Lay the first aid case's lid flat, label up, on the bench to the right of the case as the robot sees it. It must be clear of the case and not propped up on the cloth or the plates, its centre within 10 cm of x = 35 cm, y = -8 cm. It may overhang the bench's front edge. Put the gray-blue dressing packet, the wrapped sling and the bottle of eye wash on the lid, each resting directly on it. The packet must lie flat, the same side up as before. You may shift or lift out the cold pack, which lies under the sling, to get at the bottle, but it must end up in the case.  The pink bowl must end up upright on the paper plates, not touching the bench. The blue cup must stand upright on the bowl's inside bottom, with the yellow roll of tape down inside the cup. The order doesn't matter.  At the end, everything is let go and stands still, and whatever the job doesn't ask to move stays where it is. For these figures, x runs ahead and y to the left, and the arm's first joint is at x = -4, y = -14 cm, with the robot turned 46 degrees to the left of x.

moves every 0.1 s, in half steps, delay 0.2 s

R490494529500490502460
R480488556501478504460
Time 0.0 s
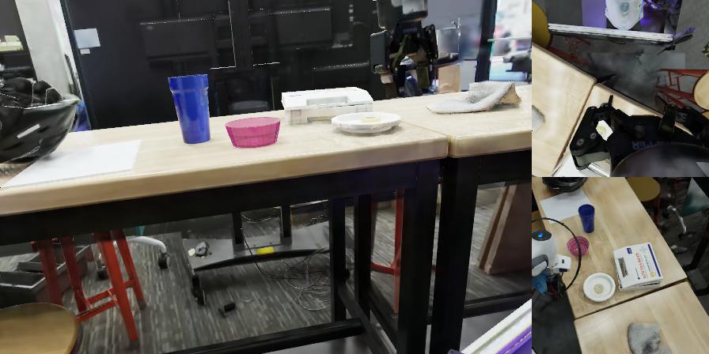C518 R560522404512599493420506440088e628431318

R481488560500478502460
R477484577499474502460
R471482587499468502463
R468480594499466504472
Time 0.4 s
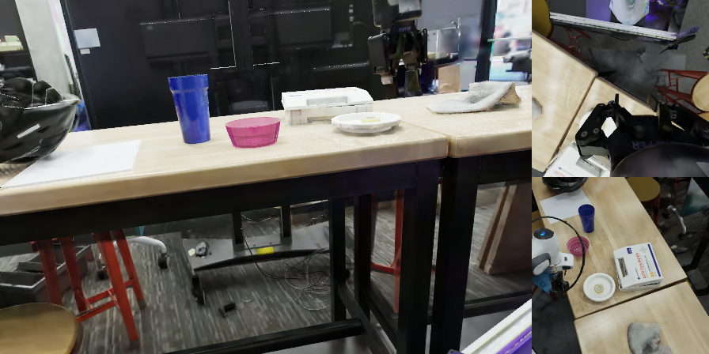C518 R559521409511599495425505435062e626430320

R465480598499464504481
R464480603497464505491
R466480600499464502500
R464482603499464502500
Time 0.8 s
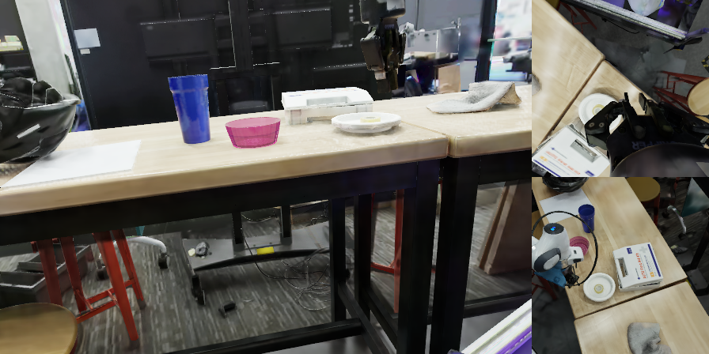C518 R555518420509600497436503424029e621427329

R463486605499464502500
R465488605499464502500
R464490609499464504500
R464492611501464504500
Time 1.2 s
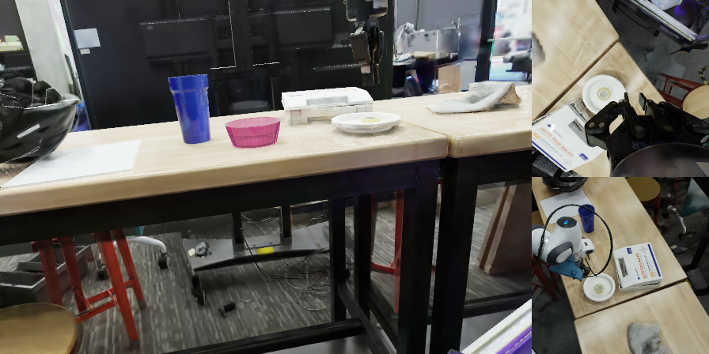C518 R551516431507600498448502415029e616426337

R464494609501464504500
R462498609501466504500
R460500610499466504500
R459502608499466504500
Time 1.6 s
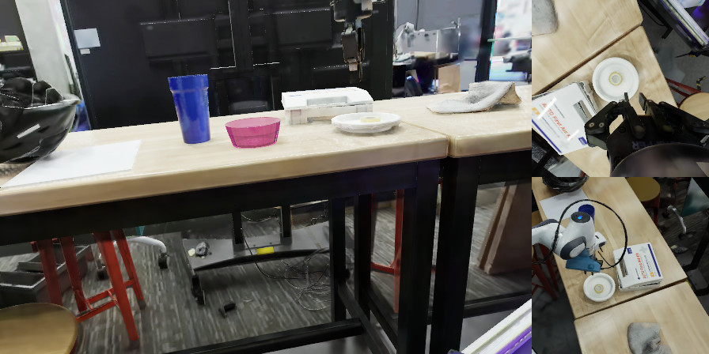C518 R546515447505600500465501406029e609426349

R457504608497466505500
R459506604497468507500
R461508595497472507500
R468506581497478505500
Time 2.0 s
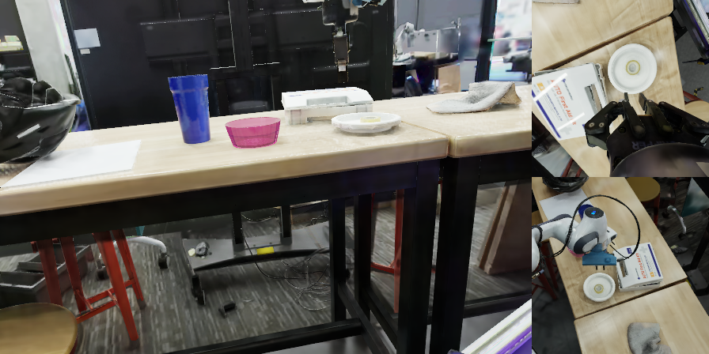C518 R542516460504600501480502402029e602428359

R473504570497482505500
R477502559497484505500
R483500549497486505500
R487498540497488503500
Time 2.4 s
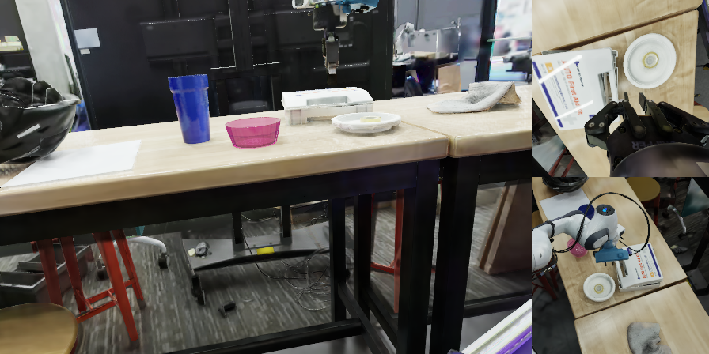C518 R538518471503600501491502400029e597431368

R489498533497490503500
R490496529497492503500
R492496527495492503500
R491498525495492503500
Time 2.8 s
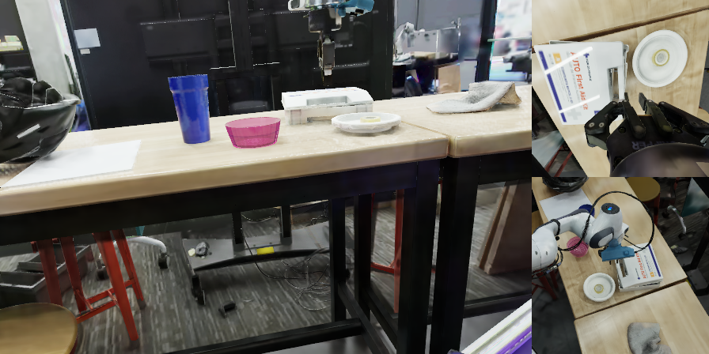C518 R536518476502600502496502400029e594433372

R493498522495492503500
R495498515495494503500
R496496511495496503500
R499496506494498501500
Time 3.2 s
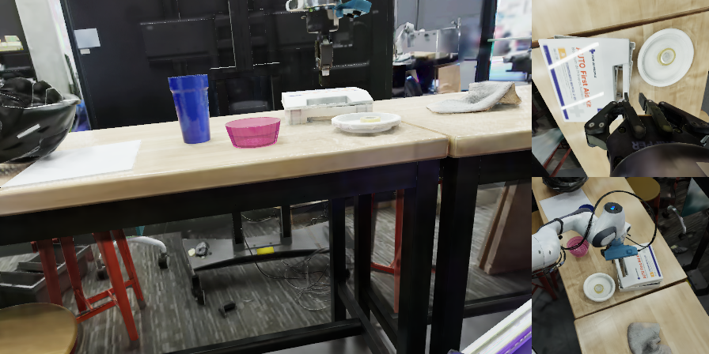C518 R535519479501600502499502400029e593434374

R499494504
R499494502
R499494502
R499496504
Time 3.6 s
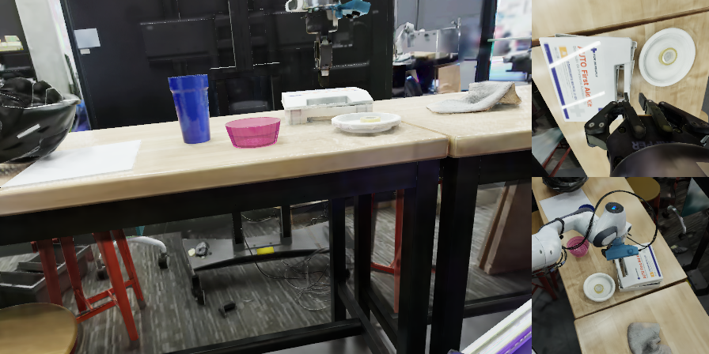C518 R535519479501600502500502400029e593435375

R501498504
hold
hold
hold
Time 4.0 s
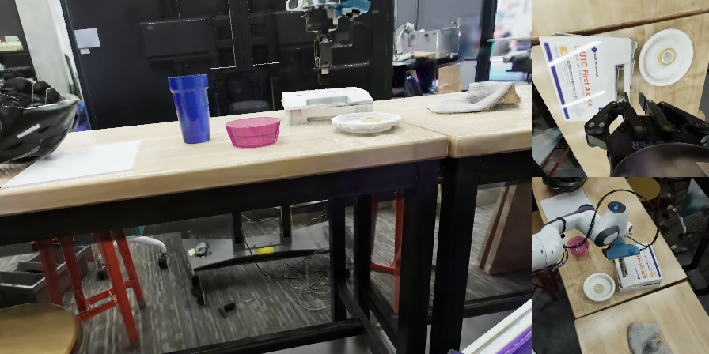C518 R535518480501600500500500400029e592435375

hold
hold
R514514505500498500500
R527528512
R527528512
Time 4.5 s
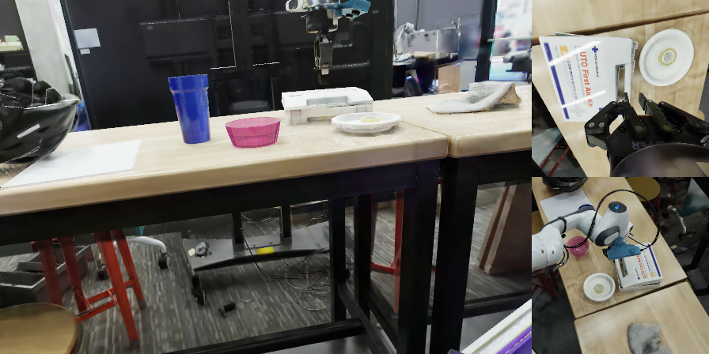C518 R535518480501600500500500400029e592436376

R521540510
R509544504
R502542501
R500542500505498503500
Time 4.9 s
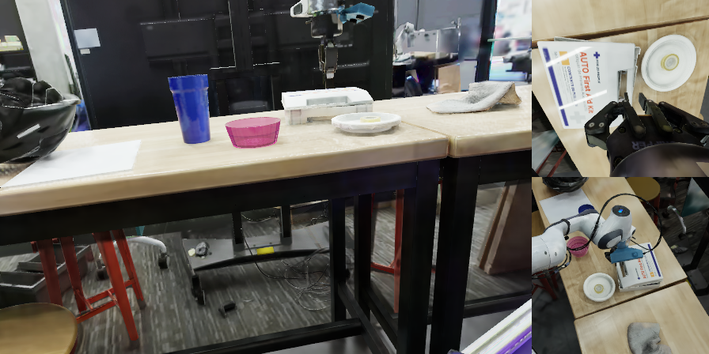C518 R538522482502600498501498400029e592436377

R500536500505498503500
R500532500505500503500
R500522500505500503500
R500522500507500503500
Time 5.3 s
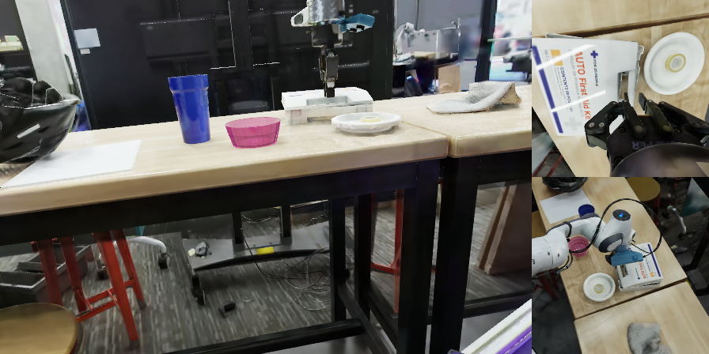C518 R538527482502600498502498400029e592437378

R500522500507500503500
R500524500505500503500
R500524498
R500520500
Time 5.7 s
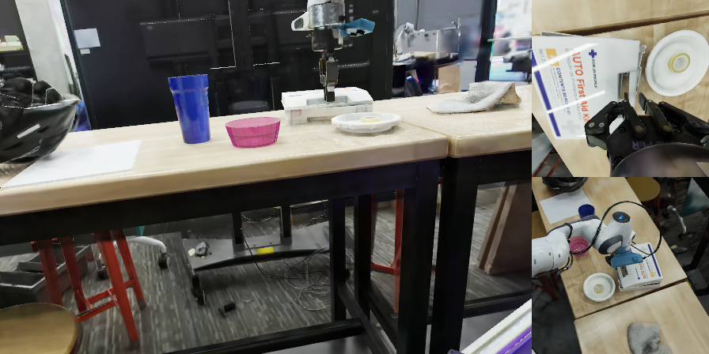C518 R538529482501600498502498400029e591437379

R500514500
R500510500
R500508500505500503500
R500506500505500503471
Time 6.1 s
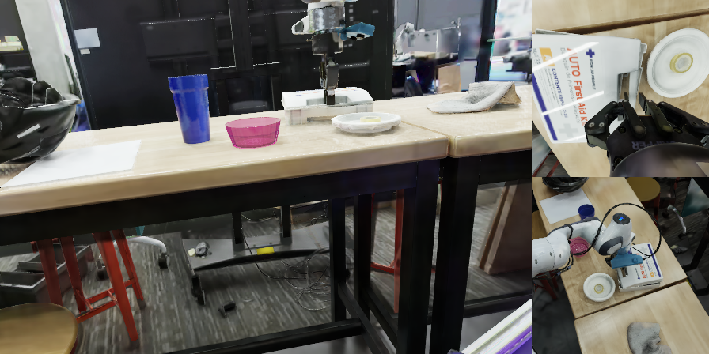C518 R538531482501600498501498400029e591437379

R500506500505500503471
R501506498504500501474
R501502498504500501482
R501502498504500501482
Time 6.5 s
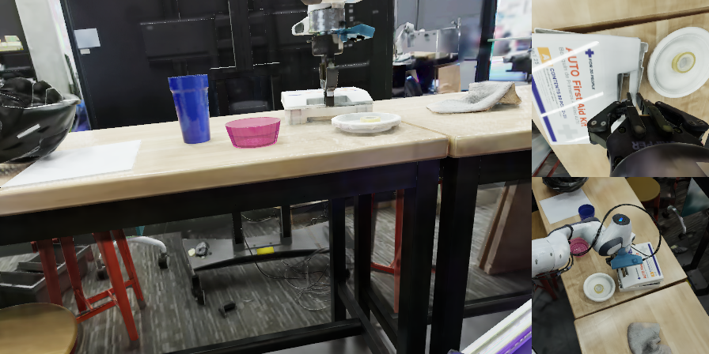C518 R538532482501600499501499400018e591437379

R501500498502500500482
hold
hold
hold
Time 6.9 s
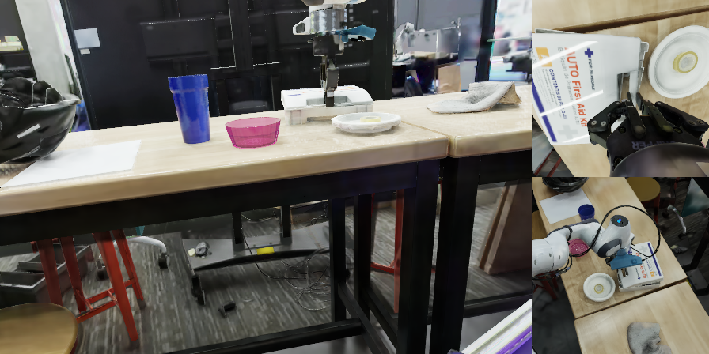C518 R538532482500600500501500400018e592437378

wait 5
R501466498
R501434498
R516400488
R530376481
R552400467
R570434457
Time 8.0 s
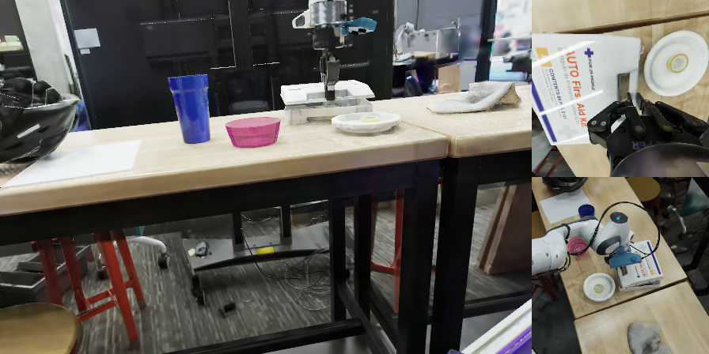C518 R539526480500600500502500400018e593435376

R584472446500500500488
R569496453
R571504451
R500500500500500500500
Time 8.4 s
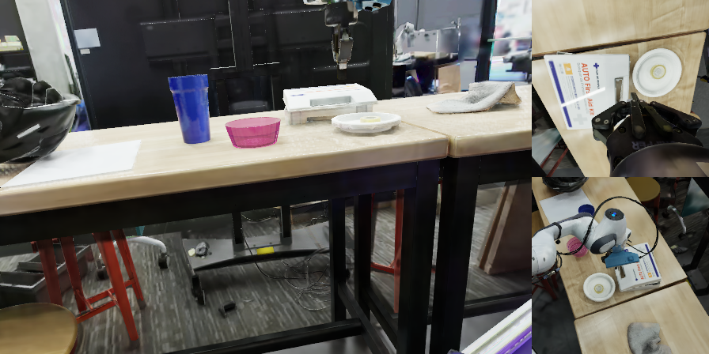C518 R547516475501600500501500400000e599431368

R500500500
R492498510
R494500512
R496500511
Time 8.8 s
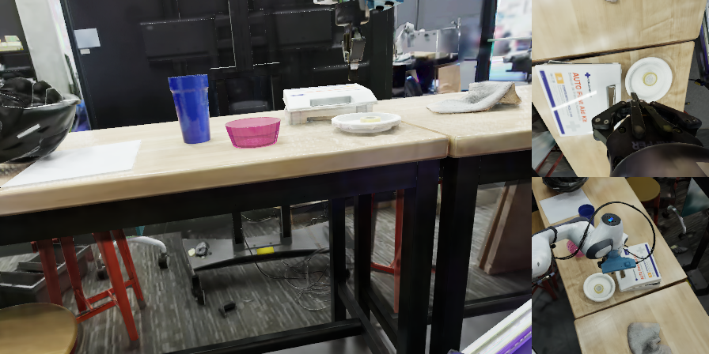C518 R551516470501600499502499400000e602429364

R497500513
R472506531504500501529
R450514549509500502529
R449514547509500502526
R442528552508500500517
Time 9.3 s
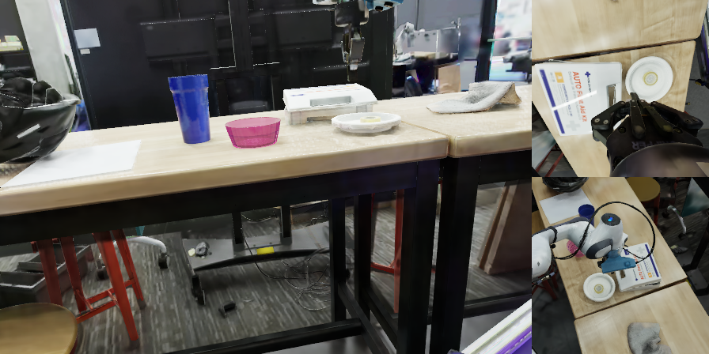C518 R550517471501600500502500400007e601429365

R445534554508502500508
R454530550508504500500
R468536540506506499500
R481536533504506499500
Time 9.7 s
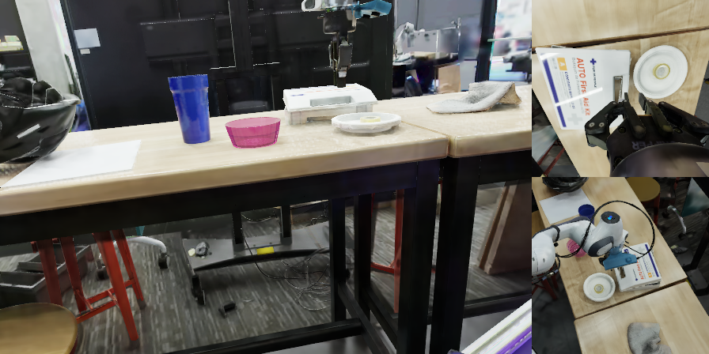C518 R543521475500600504505504400029e598431368

R487532526
R491530523
R492526518
R493524516
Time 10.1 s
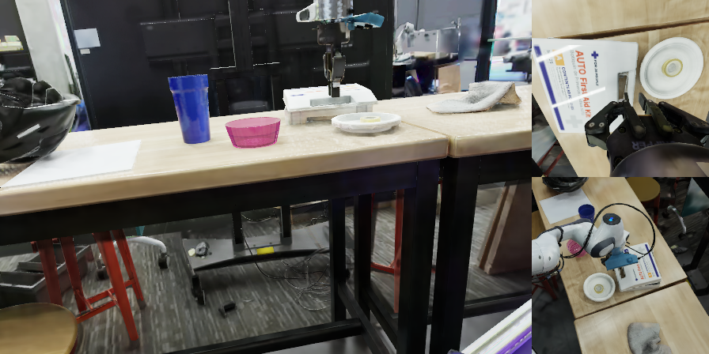C518 R541526478500600505505505400029e596433371

R495516514
R497516513
R497518513
R497520513
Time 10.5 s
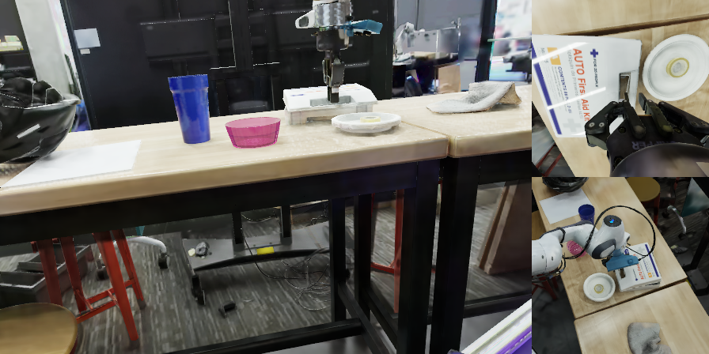C518 R540529479500600505505505400029e595434373

R496520511
R496516511
R496510511
R496506511
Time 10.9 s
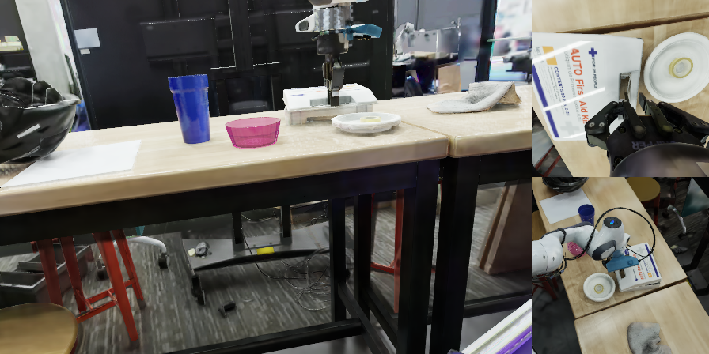C518 R540532479500600505505505400029e594434373

R496502511
R498502511500504500471
R498502509500502500471
R498500509500502500474
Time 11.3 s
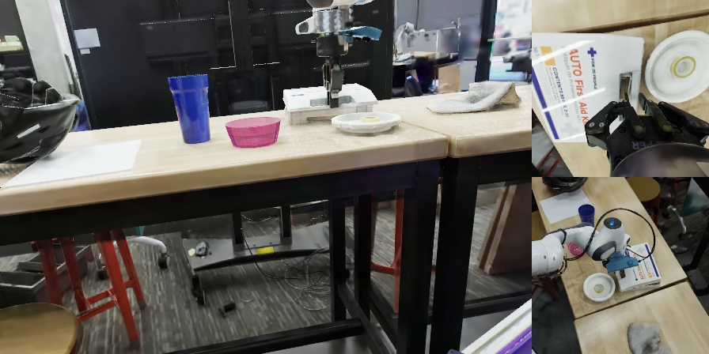C518 R540532479500600506503506400027e594434374

R500498508500500500482
R499498506500500500482
R499498506500500500482
hold
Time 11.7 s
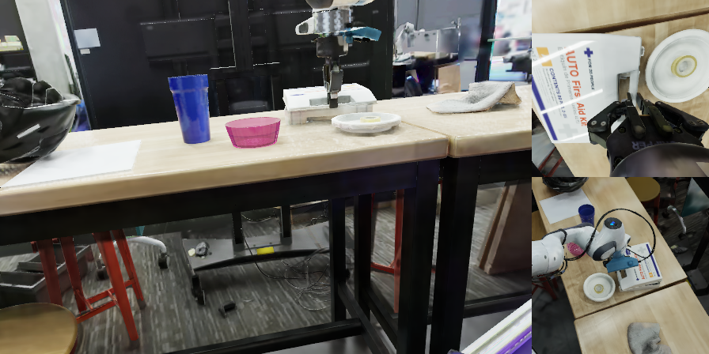C518 R540533480500600506502506400018e594434374

hold
hold
hold
hold
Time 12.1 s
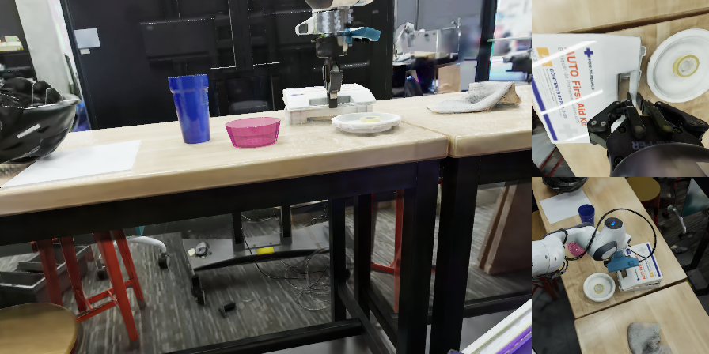C518 R540533481500600506502506400018e594435375

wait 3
R500466498
R500434498
R514402489
R527384475
R553408453
R571442436
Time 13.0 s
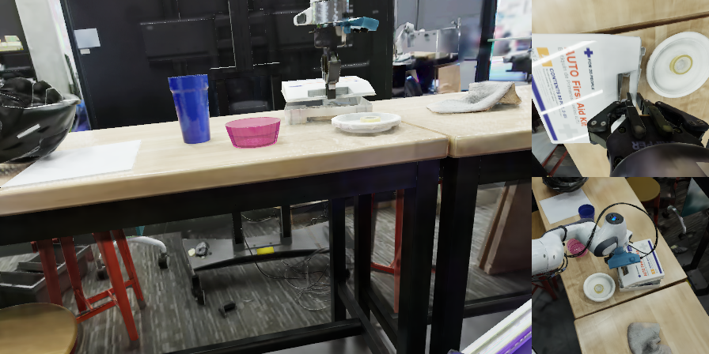C518 R540525482500600506502506400018e595434374

R585474425496496501490
R569496433
R572506428496494501490
R575510423498494500490
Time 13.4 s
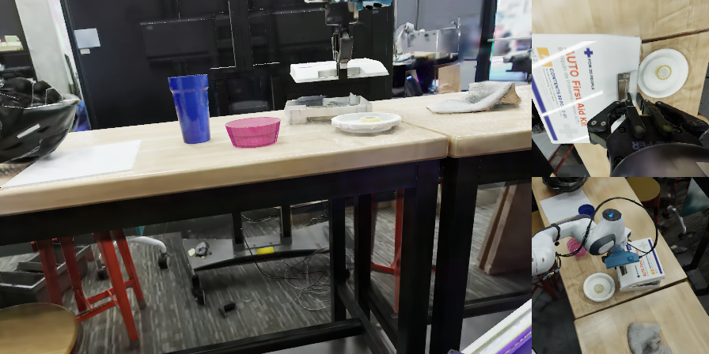C518 R547515477501600506501506400018e600431367

R583512417498494500490
R568508431500494502490
R570506430501494504490
R572506430503494505490
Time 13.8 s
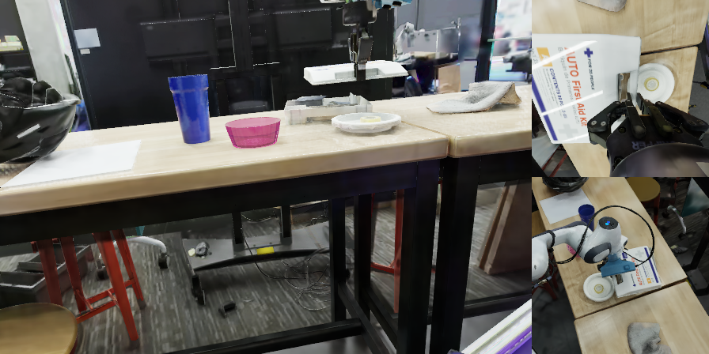C518 R557517470502600503501503400018e604428361

R581510426503494505490
R566508438503494505490
R567510433503494505490
R570510430503492505490
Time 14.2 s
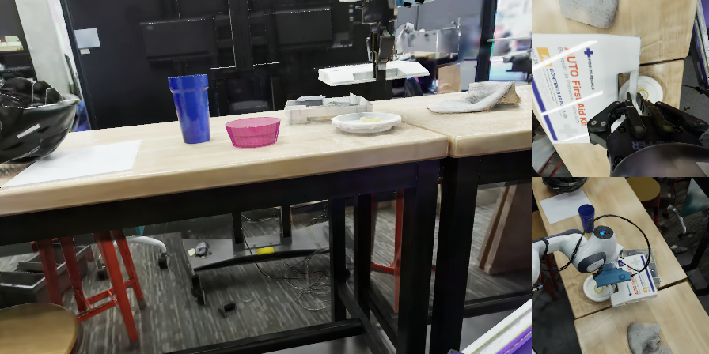C518 R566517463503600502501502400018e609426353

R577514425503492505490
R561512436504494507490
R563510434504494507490
R566512431504494507490
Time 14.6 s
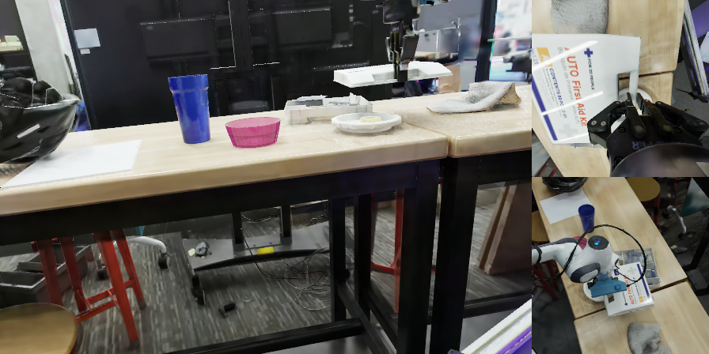C518 R576518456503600502501501400018e614426345

R575514427503492505490
R559512437504492507490
R559512435504492507490
R562512430504492507490
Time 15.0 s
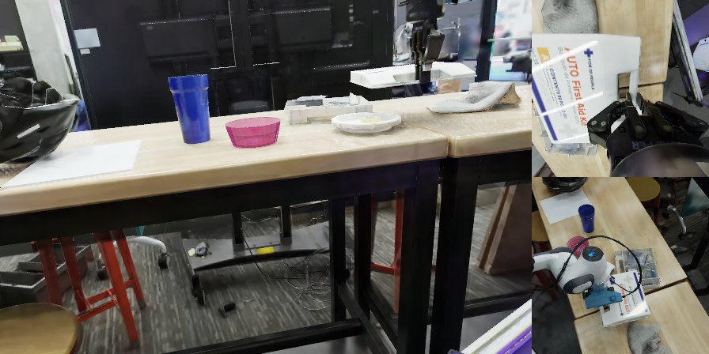C518 R586519449503600501501501400018e619426337

R571516424502492508490
R555514436502494508490
R556514432502494508490
R559514427501492506490
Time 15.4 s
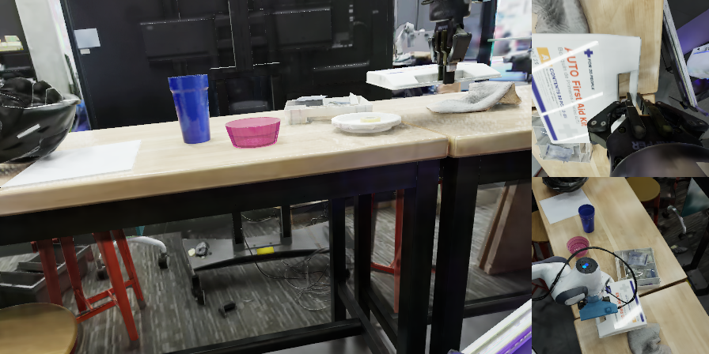C518 R595520443503600501502501400018e623427329

R567516419499492506490
R551514429499492506490
R553514428500492508490
R555516426500492508490
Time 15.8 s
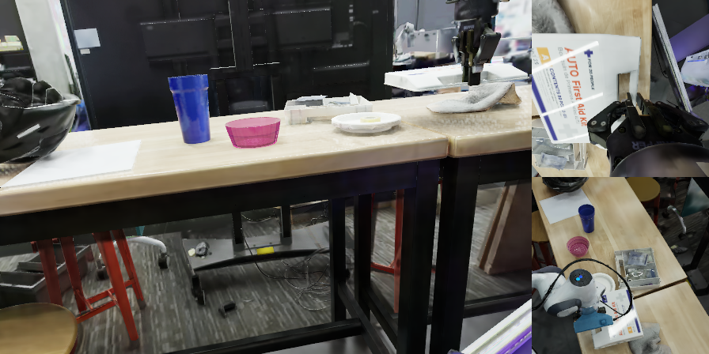C518 R605521437504600501501501400018e626429321

R563518420500492508490
R546518432500492508490
R540534433502492508490
R536552436502490508490
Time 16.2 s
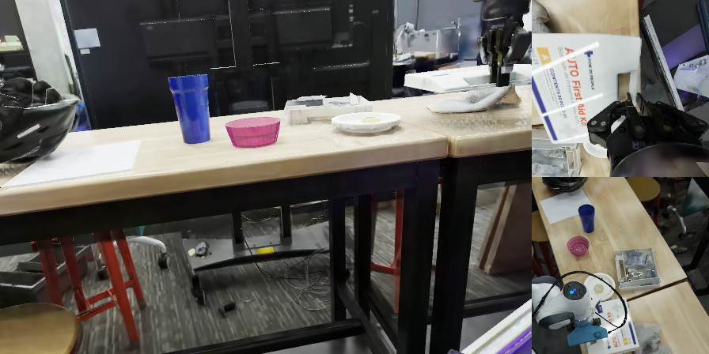C518 R615522429504600500501500400018e628432313

R538564436502490508490
R525556449502490510490
R506558466504492509490
R493558479506492509490
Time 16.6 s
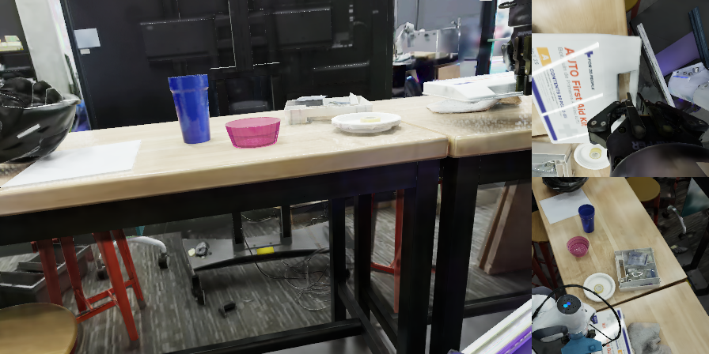C518 R624527422505600498502498400018e629435307

R486560485506492509490
R487558487506492509490
R487552489504492509490
R488544491504492509490
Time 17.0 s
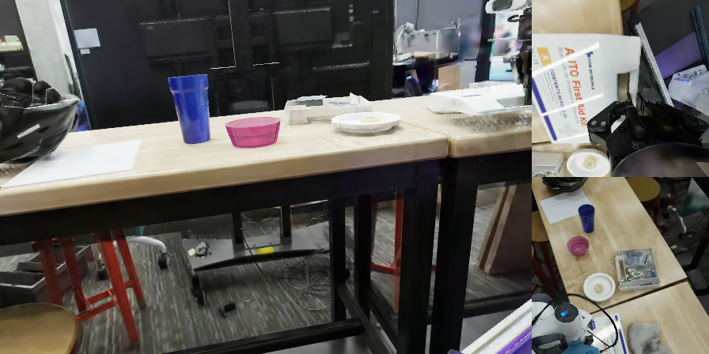C518 R626533420504600499502499400018e629436305

R488534493504492507490
R488532493504492507490
R486534493504492507490
R486536493504494507490
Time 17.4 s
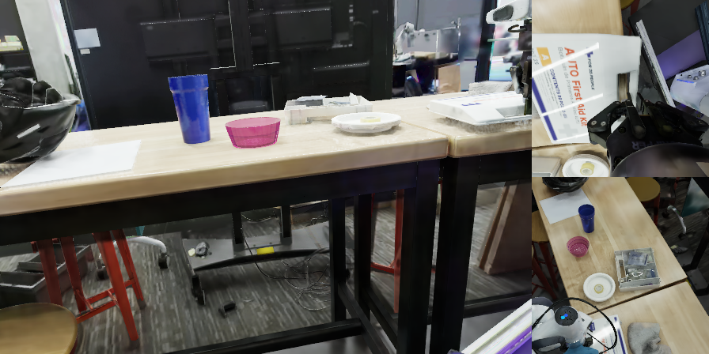C518 R626537419504600499502499400018e629436306

R486538493504494507490
R488532493504494507490
R488526493504494507490
R488522493504494509490e519510492
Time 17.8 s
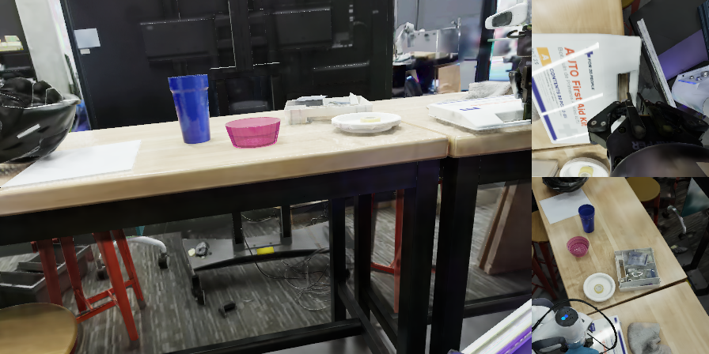C518 R626540419504600499503499400018e629435307

R486518493504494509490e520510489
R484518493504494509490
R482514492502494508490
R482506494501494506490
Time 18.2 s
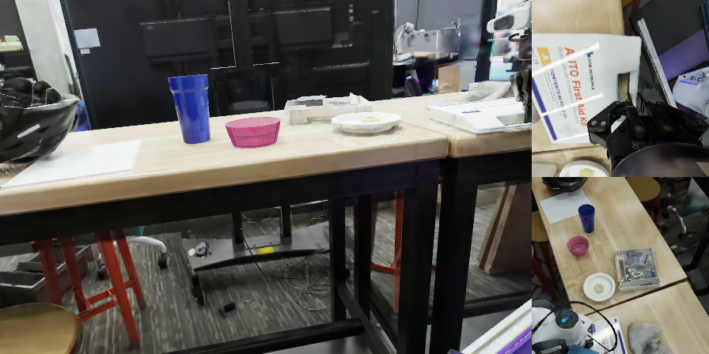C518 R626541419504600499502499400018e629435307

R486502495501496504490
R490502494
R495500495
R497500497
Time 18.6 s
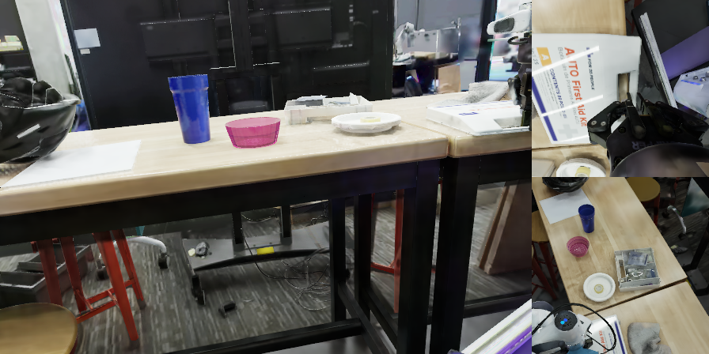C518 R625543419501600500505500400018e631436307

hold
hold
hold
hold
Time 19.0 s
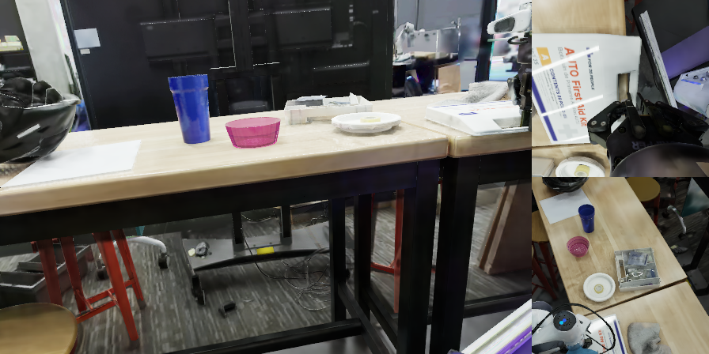C518 R624543419500600501505501400018e631436306

R500500500500500500514
R500500500500500500511
R500500500500500500511
hold
hold
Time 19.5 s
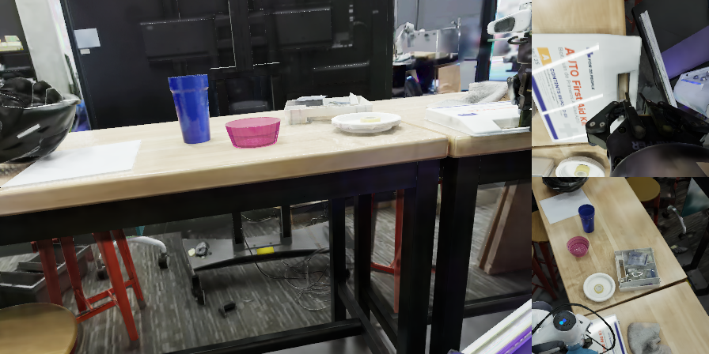C518 R624543418500600501505501400027e632437306

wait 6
R500466500
R498432500
R474408522498516500523
R451394544498530500523
R434410559496542501540
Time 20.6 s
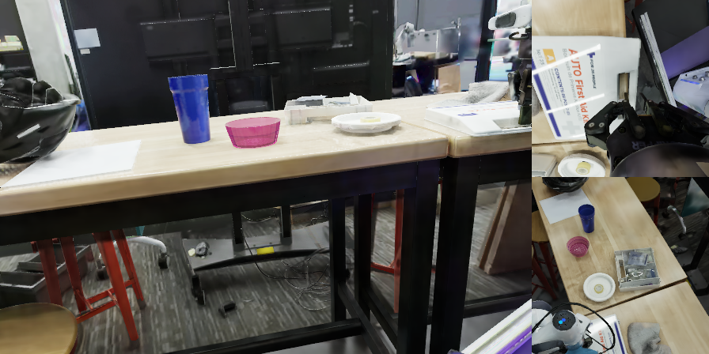C518 R624539419500600502505502400031e632437305

R427432564494546499540
R439458557489540498538
R440474559487542497529
R437480564487546497520
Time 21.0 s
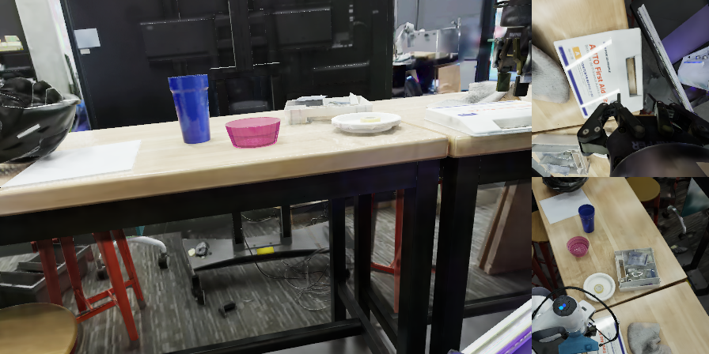C518 R615526426497600505489505401063e631436306

R447484555489540496512
R442488561489542498500
R437492566489548498500
R447494555492540500500
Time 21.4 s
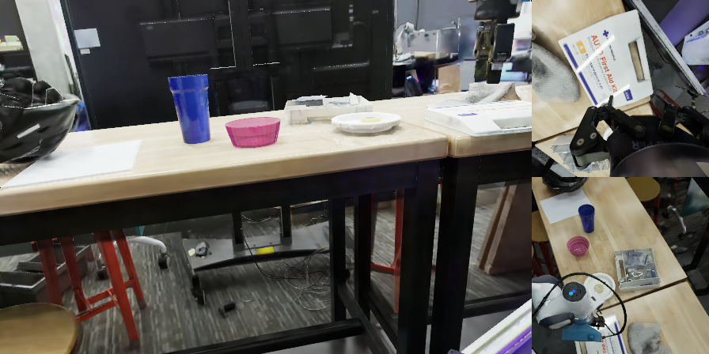C518 R608522434498600503471502404088e628431316

R438496562491542498500
R431498567492546500500
R441500557494538499500
R437500564494540499500
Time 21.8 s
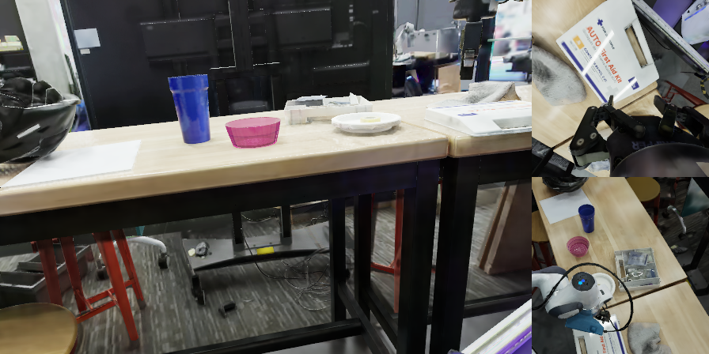C518 R601520441497600502453500412088e624428324

R430500570494544499500
R440502561496538499500
R433502567494540499500
R428504572494546499500
